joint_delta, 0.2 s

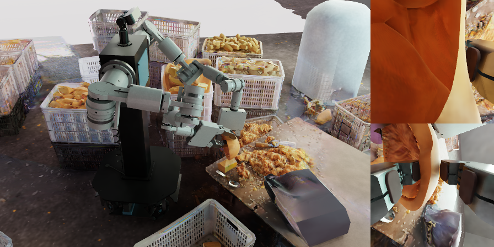R joints -11 94 -34 -102 2 71 38, 565 18 540, 75 47 -46, 53 -1 85, 41. L joints -137 -104 144 -50 -39 91 -151, 535 111 389, -13 -10 -99, 97 17 -14, 5. Camera 456 -1499 1675, -9 82 -56, 99 10 0

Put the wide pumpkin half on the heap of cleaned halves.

R502503501499506503495515 L499503500502501500503495
